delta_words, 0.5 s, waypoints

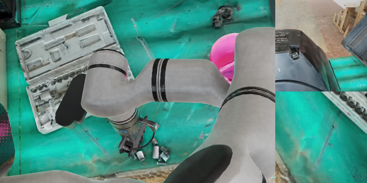R -109 841 243, 0 100 0, 40 0 92, 8. L -475 482 507, 4 57 82, 100 0 -6, 62. Camera 850, -12 91 39, 99 13 0

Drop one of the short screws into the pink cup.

R right 1 up 34 away 1 tipaway 0 close 7
